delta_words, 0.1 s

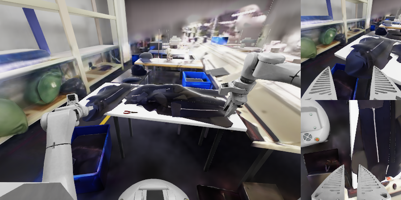R 459 431 601, 6 96 28, 20 -29 94, 38. L -449 445 653, -36 45 81, 92 2 40, 119. Base. Camera 582, 0 50 87, 100 0 0

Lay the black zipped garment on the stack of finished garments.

R tipaway 0 open 2 L tipaway 0 B510500503
